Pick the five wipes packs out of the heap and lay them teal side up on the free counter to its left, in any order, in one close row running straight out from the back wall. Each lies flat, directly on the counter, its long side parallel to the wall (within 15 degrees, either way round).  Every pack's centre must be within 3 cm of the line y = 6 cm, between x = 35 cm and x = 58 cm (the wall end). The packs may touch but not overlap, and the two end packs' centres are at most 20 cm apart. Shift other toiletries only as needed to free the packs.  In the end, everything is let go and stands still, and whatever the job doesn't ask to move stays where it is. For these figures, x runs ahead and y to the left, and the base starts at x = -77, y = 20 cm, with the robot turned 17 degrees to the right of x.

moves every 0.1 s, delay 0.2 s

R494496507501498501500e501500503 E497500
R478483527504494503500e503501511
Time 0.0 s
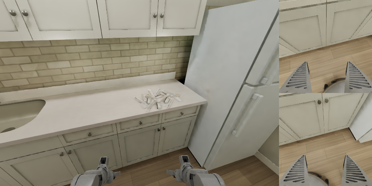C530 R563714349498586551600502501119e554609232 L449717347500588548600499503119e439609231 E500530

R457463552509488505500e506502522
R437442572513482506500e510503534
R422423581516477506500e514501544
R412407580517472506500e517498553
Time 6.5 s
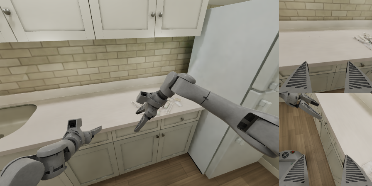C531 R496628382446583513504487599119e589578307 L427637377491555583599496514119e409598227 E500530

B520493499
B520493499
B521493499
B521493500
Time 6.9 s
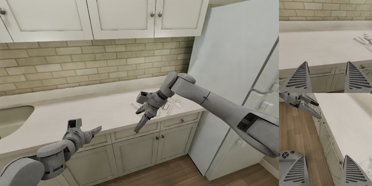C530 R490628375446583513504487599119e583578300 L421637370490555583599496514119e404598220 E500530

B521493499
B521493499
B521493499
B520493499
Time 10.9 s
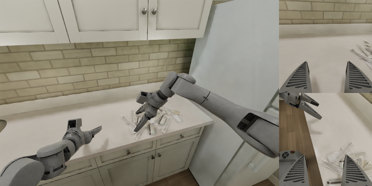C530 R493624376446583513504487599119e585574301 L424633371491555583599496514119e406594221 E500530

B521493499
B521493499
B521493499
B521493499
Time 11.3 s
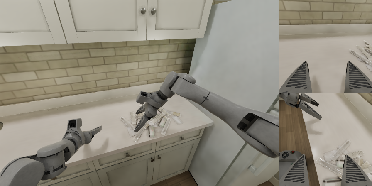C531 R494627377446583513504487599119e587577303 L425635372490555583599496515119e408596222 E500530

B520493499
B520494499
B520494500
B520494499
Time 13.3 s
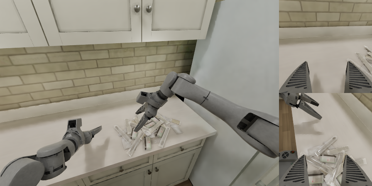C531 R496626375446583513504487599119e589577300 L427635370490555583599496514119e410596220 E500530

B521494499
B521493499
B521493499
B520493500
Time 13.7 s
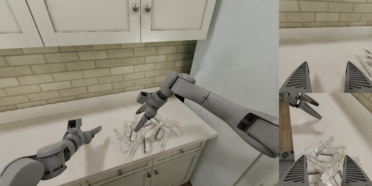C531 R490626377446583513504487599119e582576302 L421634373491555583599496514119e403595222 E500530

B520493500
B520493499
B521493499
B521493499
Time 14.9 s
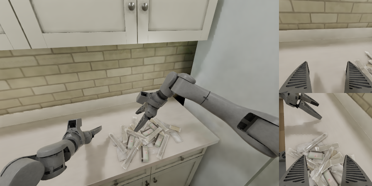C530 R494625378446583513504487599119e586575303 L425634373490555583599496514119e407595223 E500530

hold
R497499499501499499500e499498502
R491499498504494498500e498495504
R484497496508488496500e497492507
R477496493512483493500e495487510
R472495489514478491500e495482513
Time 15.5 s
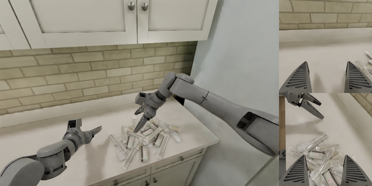C530 R490626376448584512495483598119e586573305 L424634373490555583599496514119e407595223 E500530

R470496486516473490500e495478515
R473499483518470489500e496475515
R479504478518468487500e498472515
R488510475517466486500e498469515
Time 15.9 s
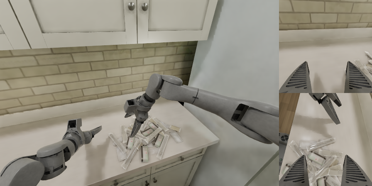C530 R480629368457589512457468585119e584566309 L424634373490555583599496514119e407595223 E500530

R498515474516465485500e499467514
R511519475514466483500e500465512
R523520477511468483500e500465511
R532519481509471483500e502466509
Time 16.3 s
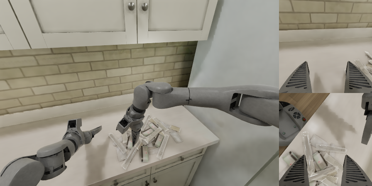C530 R480639354473595512417470547119e584555314 L424634373490555583599496514119e407595223 E500530

R539519485507474483500e502467507
R541515489505478485500e502470505
R538510494504482488500e503475503
R530507497503487491500e502481502
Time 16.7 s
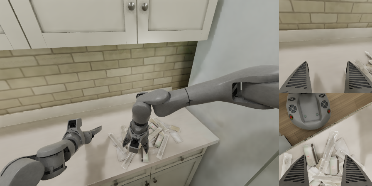C530 R497649345492599513401491511119e585543317 L424634373490555583599496514119e407595223 E500530

R518503499502492494500e500488501
R505499501501497498500e499495501
hold
hold
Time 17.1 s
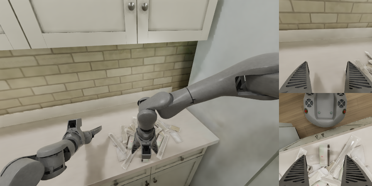C530 R505651344499599515400499499119e586538317 L424634373490555583599496514119e407595223 E500530

hold
hold
R500504500500499500460
R500508500500499500460
R500510500500500500460
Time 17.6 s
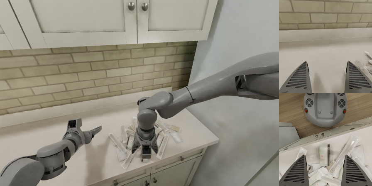C530 R506651344499599515400499498100e586537318 L424634373490555583599496514119e407595223 E500530

R500510499500500500474e494494503
R500508500500500500483e493490503
R498503504
R498504503
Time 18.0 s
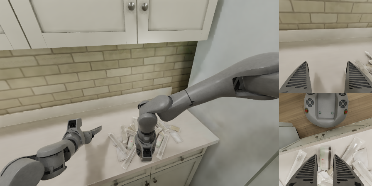C530 R506655344499599515400500497049e585537318 L424634373490555583599496514119e407595223 E500530

R499506500
R500507499
R500506500e496497501
R499506501e496496502
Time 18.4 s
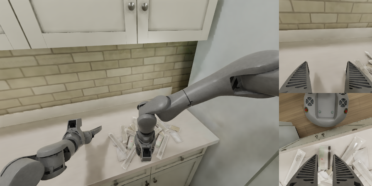C530 R506657344500599515400500498049e583536318 L424634373490555583599496514119e407595223 E500530

R498503502
R499503501
R500503500
R500504500
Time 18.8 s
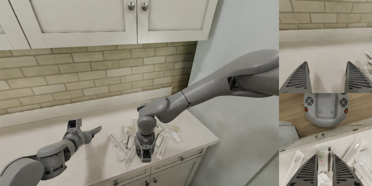C530 R506658344499599515400500497049e582536319 L424634373490555583599496514119e407595223 E500530

R500505500
R499505500
R499504500
R499504500
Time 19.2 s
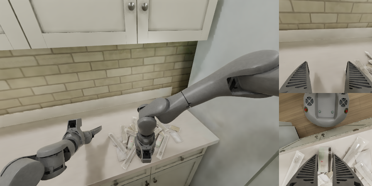C530 R506660344500599515400500498049e582536319 L424634373490555583599496514119e407595223 E500530

R500505500
R500505501
R500504501
R499504500
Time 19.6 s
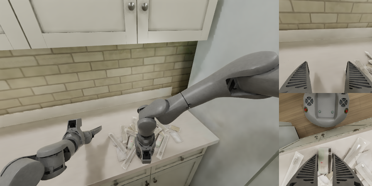C530 R506661344500599515400500498049e582537319 L424634373490555583599496514119e407595223 E500530

R499503500
R499502500e498497501
hold
hold
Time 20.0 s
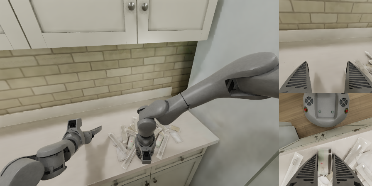C530 R506661344499599515400500497049e582537319 L424634373490555583599496514119e407595223 E500530

hold
hold
R500501501500501500495
R500501501500501500495
R500501501500501500490
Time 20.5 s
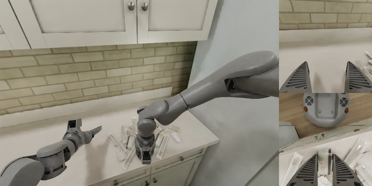C530 R505661344500599515400500497047e581536319 L424634373490555583599496514119e407595223 E500530

R501501501500501500490
R501501500500501500490
R501501500500501500490
R501501500500500500495
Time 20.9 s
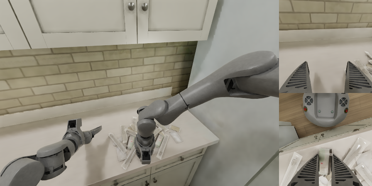C530 R505661344499599516400500497039e581536319 L424634373490555583599496514119e407595223 E500530

R501501500500500500495
R501501500500500500495
R501501500500500500505
hold
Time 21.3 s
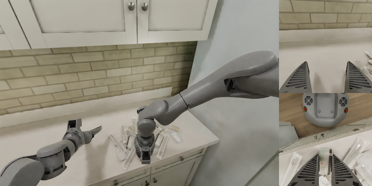C530 R505661344499599516400500498039e582535319 L424634373490555583599496514119e407595223 E500530

hold
R501482499 L500487500
R501462499 L500474500
R494454505497501505500 L504468503502503495500
R491457509494503510500 L508470504505506491500
R487458514492505514500 L513473503506509487500
R482458517491506516500 L516475502507510484500
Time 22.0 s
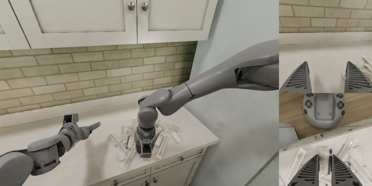C530 R504647345494599511400494500039e586530318 L425623373497553585599489511119e407595223 E500530

R481459518490506517500 L515476502507510484500
R481459517490506517500 L515477502507510484500e492489489
R481460517490506517500 L514476503507510484500
R480461515490505517500 L513476503507509484500
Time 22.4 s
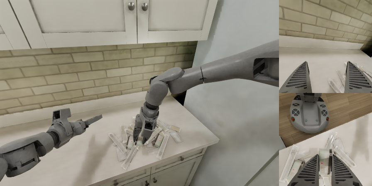C530 R496629351471596499405471511039e593528315 L432611375521541589594467493119e405592218 E500530

R480461515489505517500 L513476503507509484500
R480461515489506517500 L513474503507510484500
R481463515489506517500 L513472504508510484500
R482463514490505517500 L512471505508510484500
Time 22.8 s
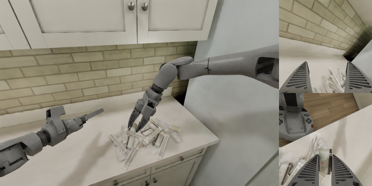C530 R487612358448585488416452524039e595531314 L439602375542526587582447476119e403590218 E500530

R481463514490505517500 L513471505508510484500
R481463514489505517500 L513471505508509484500
R481464514489505516500 L513470505508509483500
R481465514489505516500 L512470505508510483500
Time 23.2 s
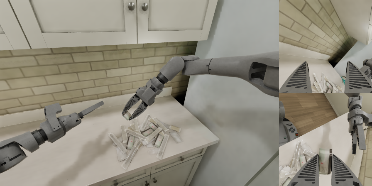C530 R480595364428567482432438539039e592537315 L445590376557505582564434459119e402591223 E500530

R480464513490506517500 L512470505508510484500
R480465513490506517500 L511469505508510484500
R480463513489505516500 L511468505508510484500
R481464514489505516500 L511468506508509484500
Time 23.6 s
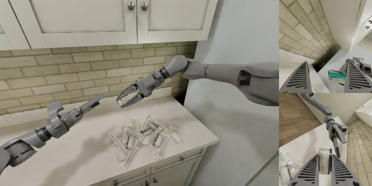C530 R472579371413545481452430554039e586544316 L451579377568482572540427445119e402593232 E500530

R480468509490505515500 L512469506508508485500
R481472505491504514500 L513470506508508486500
R483479500495502508500 L512475506505504491500
R485488497498501503500 L511479506502501497500
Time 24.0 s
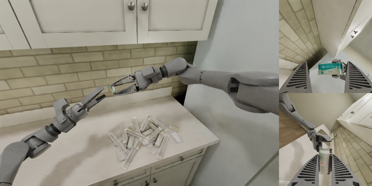C530 R465564375404522482471430566039e582549317 L457569378570461560516427434119e404595242 E500530

R488491496 L511485504
R492494497 L510489502
R496497499 L506494501
R498499500 L503496500
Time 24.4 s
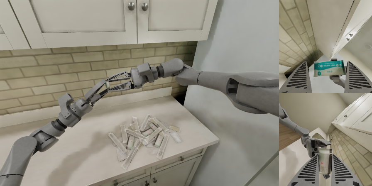C530 R460560374403519483474431567039e581550317 L460563381569459559514428432119e406596246 E500530

L502498500
L502498500
L502499499
L502499499
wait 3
L500499500500500500495
L500500500500500500495
L500500500500500500490
